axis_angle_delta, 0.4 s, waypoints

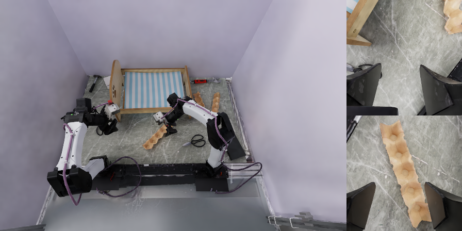R 220 -12 110, -38 67 -64, 85 52 3, 81. L 209 256 177, 41 -57 -71, -81 -59 1, 65. Camera -193 -20 974, 51 -5 -86, 0 -100 6

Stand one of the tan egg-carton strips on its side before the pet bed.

right position: -0.8 1.4 -0.1; rotation: -0.27 -0.03 0.96 11.1; gripper: 8.0
left position: 0.0 0.0 0.0; gripper: 6.4
